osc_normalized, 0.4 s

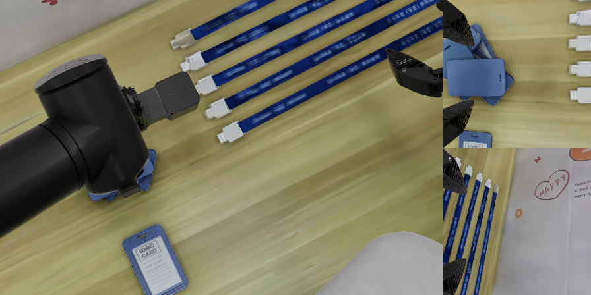R 377 -320 239, 78 26 -58, 28 -96 -5, 92. L 432 103 55, 4 4 -100, -100 0 -4, 81. Camera 192 41 1020, 18 -9 -98, -44 -90 0

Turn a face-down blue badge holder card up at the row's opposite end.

[0.000, 0.000, 0.000, 0.000, 0.000, 0.000, -1.00, 0.000, 0.001, 0.001, 0.000, 0.000, 0.000, -0.76]
